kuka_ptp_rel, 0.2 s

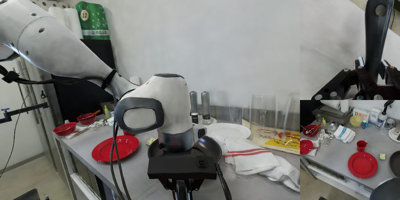R joints -27 25 -14 -112 8 137 -79, 473 -405 60, 1 -2 -100, -55 83 -2, 25. Camera 199 -615 426, 67 71 -22, 70 -70 -14

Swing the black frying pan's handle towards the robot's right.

PTP_REL {A1 -2.14, A2 4.04, A3 1.20, A4 7.00, A5 -0.06, A6 -2.90, A7 -6.16}
GRIP(0.1)
